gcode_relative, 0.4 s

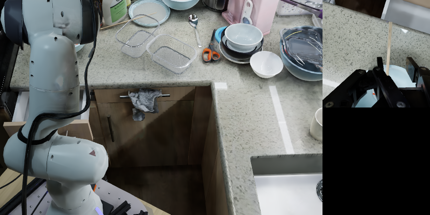R 492 356 175, -22 -23 -95, -73 69 -1, 40. Camera -286 -434 1137, 53 27 -81, 45 -89 0

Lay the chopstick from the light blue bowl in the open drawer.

G91 G1 X0.3 Y-0.4 Z0.3 A0.0 B0.1 C-0.1 S40.0
